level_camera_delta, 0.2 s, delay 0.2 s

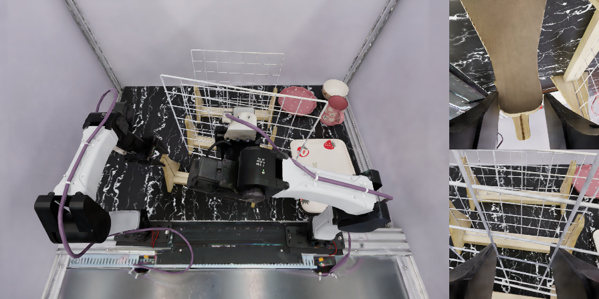R 26 475 323, 4 17 99, 100 -3 -4, 47. L -226 680 366, 28 95 11, 18 -17 97, 40. Camera 854, -1 86 51, 100 1 0

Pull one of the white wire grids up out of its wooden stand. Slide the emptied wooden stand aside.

R500500500500500500457 L443482497503506494489
